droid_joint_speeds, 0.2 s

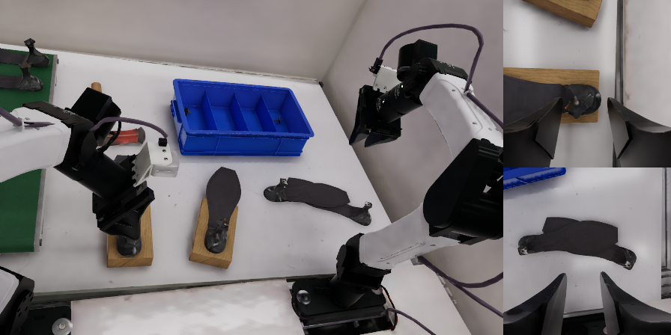R joints -18 73 70 -57 -4 -8, 270 -380 205, 47 -8 -88, -16 -99 0, 36. L joints -31 68 40 -40 43 47, 141 103 106, -13 -73 -67, -98 1 18, 48. Camera -267 192 715, 61 -39 -69, -25 -92 30

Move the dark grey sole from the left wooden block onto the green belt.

[0.00, 0.00, 0.00, 0.00, 0.00, 0.00, 0.59, 0.00, 0.03, -0.13, 0.18, 0.00, -0.01, 0.45]
